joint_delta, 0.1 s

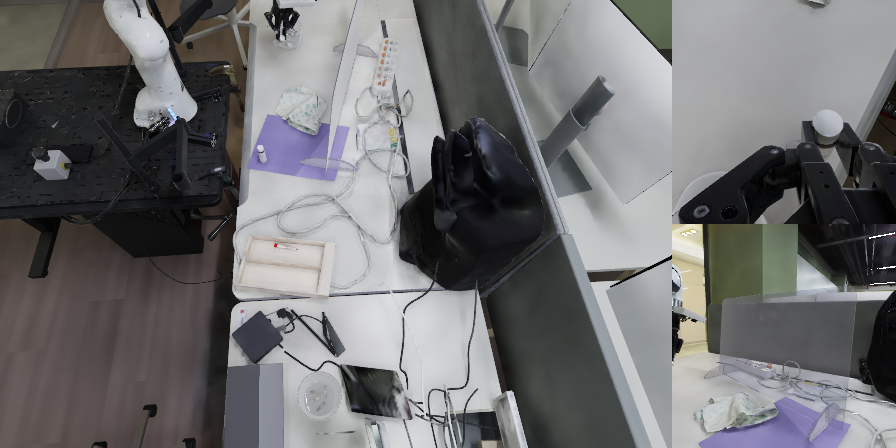R joints 35 15 2 -128 -4 128 -75, 388 275 152, -18 -20 -96, -89 -38 24, 22. Camera 507 -1047 1150, 3 45 -89, 100 -7 0

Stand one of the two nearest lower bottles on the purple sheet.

R505446477441434505564478
